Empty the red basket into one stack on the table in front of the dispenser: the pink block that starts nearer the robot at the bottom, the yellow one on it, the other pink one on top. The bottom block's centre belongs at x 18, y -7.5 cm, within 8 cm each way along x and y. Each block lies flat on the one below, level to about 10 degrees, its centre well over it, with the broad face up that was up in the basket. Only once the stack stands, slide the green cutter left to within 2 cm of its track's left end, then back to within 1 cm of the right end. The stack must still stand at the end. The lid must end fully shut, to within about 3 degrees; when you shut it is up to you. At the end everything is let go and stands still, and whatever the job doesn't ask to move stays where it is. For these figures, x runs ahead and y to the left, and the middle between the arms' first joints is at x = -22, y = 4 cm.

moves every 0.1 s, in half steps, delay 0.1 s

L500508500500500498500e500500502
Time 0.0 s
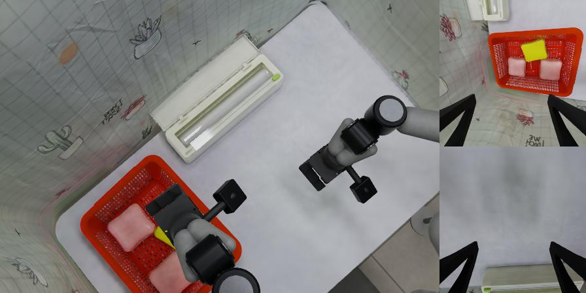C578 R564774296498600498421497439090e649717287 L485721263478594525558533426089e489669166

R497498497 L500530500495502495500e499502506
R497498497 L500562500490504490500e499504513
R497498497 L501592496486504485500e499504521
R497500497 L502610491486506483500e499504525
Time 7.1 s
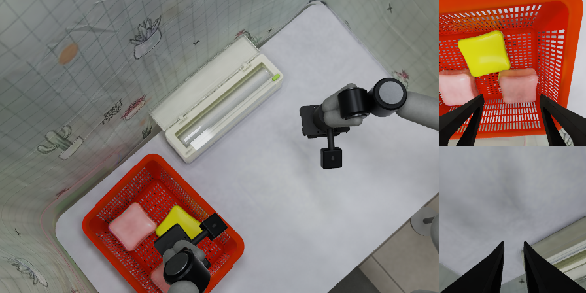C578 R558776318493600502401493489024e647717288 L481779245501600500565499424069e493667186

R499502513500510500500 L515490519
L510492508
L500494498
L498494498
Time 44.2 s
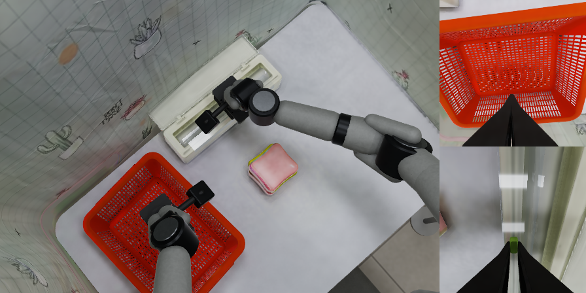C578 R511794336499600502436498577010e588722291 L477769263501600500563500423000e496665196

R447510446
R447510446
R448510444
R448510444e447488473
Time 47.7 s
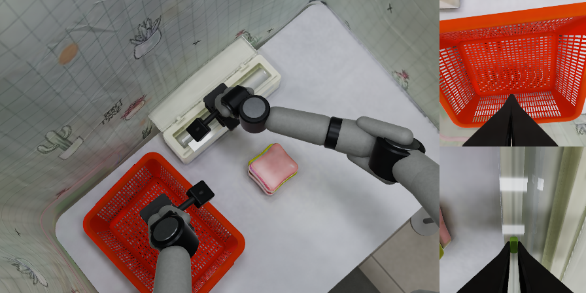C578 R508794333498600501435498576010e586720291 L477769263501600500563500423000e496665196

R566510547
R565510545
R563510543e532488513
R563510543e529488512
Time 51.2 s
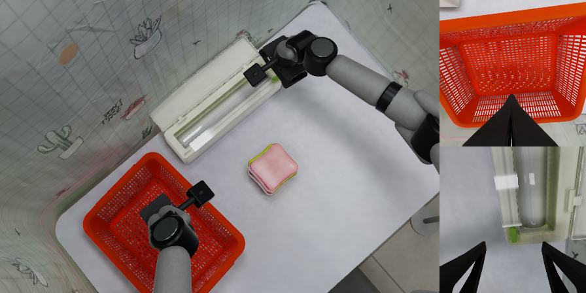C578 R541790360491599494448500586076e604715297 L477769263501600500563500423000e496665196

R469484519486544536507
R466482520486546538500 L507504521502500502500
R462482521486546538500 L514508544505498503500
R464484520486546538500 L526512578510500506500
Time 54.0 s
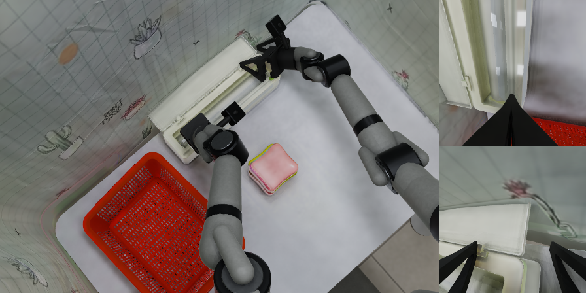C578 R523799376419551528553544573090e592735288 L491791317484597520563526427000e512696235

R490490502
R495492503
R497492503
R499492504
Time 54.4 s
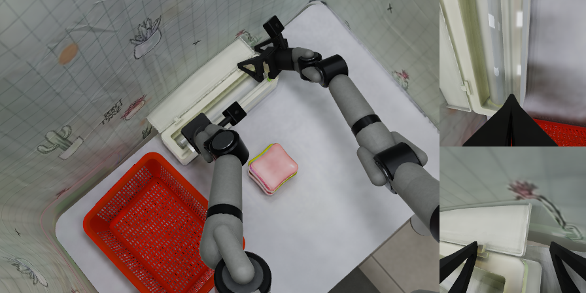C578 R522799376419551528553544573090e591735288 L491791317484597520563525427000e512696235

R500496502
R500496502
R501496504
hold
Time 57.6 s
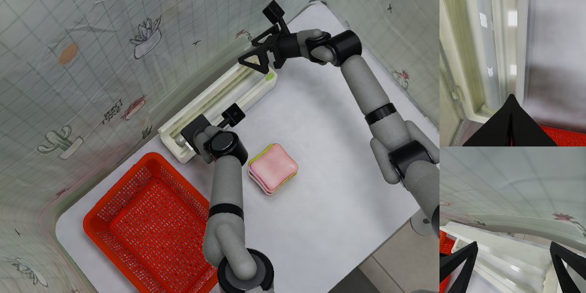C578 R520777369414550511541553574091e599737288 L491795318484597520563526427000e514699236

R515530458499502488500 L505516493
R516538464503502487500 L505516495
R515542466503504485500 L505514495
R514542470503504485500 L506516492
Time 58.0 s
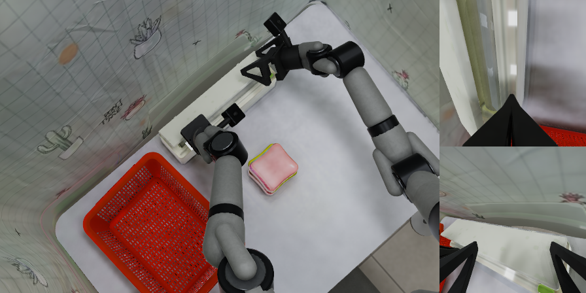C578 R523781363418556513546550574090e603744284 L491795318484597520563526427000e514699236

R506538474504502489500 L506516492
R506536480504500489500 L505514493
R502534483504500489500 L505514493
R499520488503500493500 L505514495
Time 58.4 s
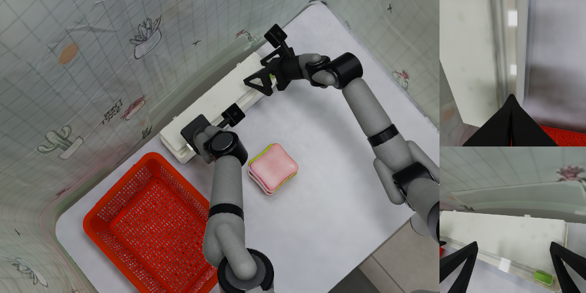C578 R525787360423562517551543574090e605748280 L491795318484597520563526427000e514699236

R499518488 L505516493
R499516488 L505516493
R499516488 L505516493
R499518488 L507514494
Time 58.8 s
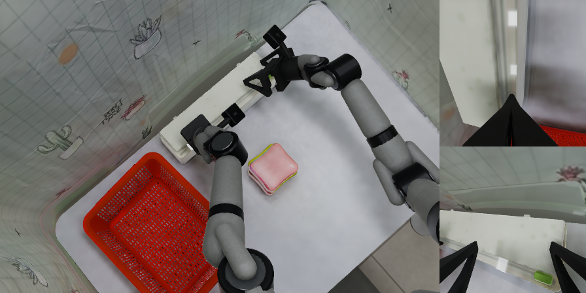C578 R525787360424562517551543574090e605748280 L491795318484597520563526427000e514699236

R499518488 L507516494
R500514490 L505516493
R498512490 L505516493
R500512490 L505516493
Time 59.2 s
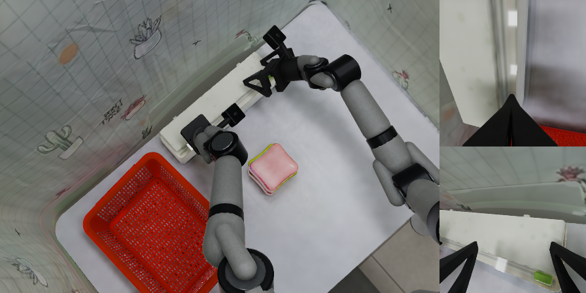C578 R525787360424562518552542575090e605749280 L491795318484597520563526427000e513699236

R500512490 L505516493
R498512490 L505516493
R498512490 L505516493
R500512490 L505516493
R498510490 L505516493
R500510490 L505516493
R500512490 L505516493
R500510490 L506516492
R506492488 L508498490
R513472487 L508480488
R547456481 L504462481500500502540
R577446485 L488448474501498506540
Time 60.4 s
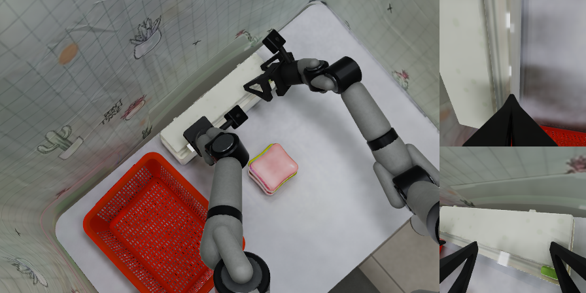C578 R526786355424564514551544574090e607750278 L494794316487597519563523426004e511697234

R589446494506504501500 L463434453504496507540
R578452491 L449432429504496507540
R553458490 L443432419501496506540
R539462499 L446432422501496506532
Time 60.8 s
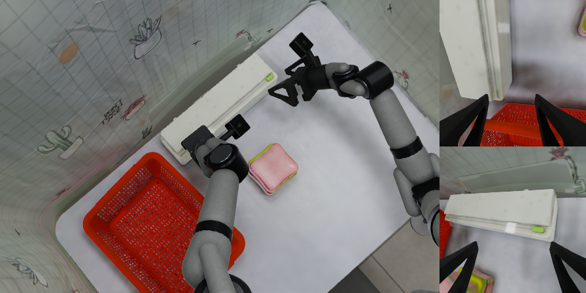C578 R541780351425564516553543573090e616754274 L492783306487597519562523425065e503686226

R519470504 L457442436504496507516
R506472509 L465452446503496505506
R503474512 L473466461503496503500
R501472512e511488512 L480476474
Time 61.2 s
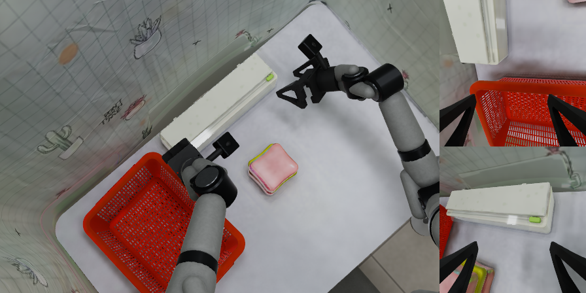C578 R544779349425565516553543573090e619755272 L486772294486597519563524426089e498675214

R501474514e511488512 L487488487
R506478519506502501500 L494496493
R501480514
R500484510
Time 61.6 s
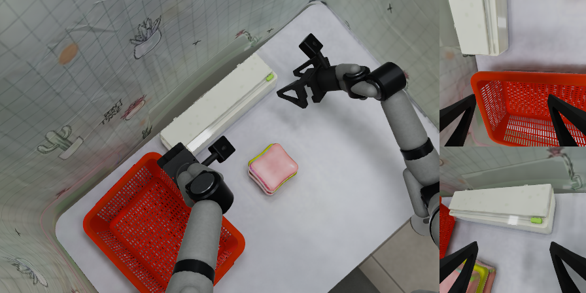C578 R544777349425564515552543574090e620754273 L484770291485597519563524427089e497673212

R499490504 L495500497
R500494502 L495500497
L496498501
hold
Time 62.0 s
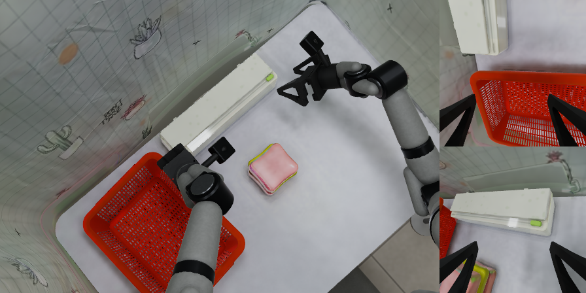C578 R544776350424563516551543574090e620754274 L484770291485597519564524427089e497673211

hold
hold
hold
hold
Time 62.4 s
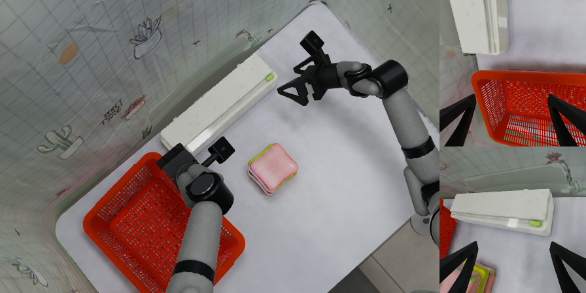C578 R544776350424563516552543574090e620754274 L484770291484597520564525427089e497673211

hold
hold
hold
hold
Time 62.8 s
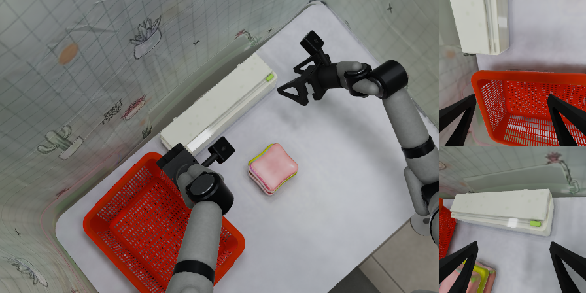C578 R544776350424563516552543574090e621754274 L484770291484597520564525427089e497673211

hold
hold
hold
hold
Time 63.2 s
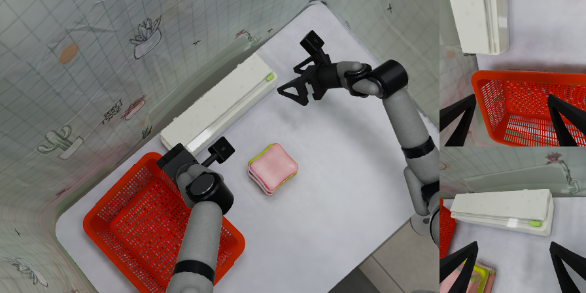C578 R544776350424563516552543574090e621754274 L484770291484597520564525427089e497673211

hold
hold
hold
hold
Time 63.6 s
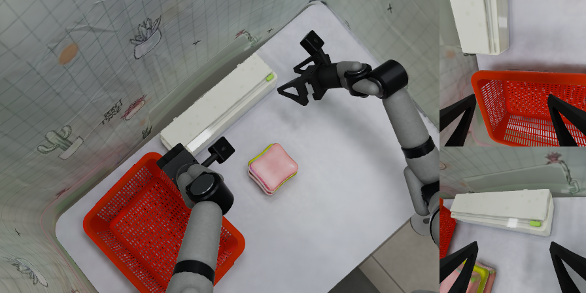C578 R544776350424563516552543574090e621754274 L484770291484597520564525427089e497673211

done
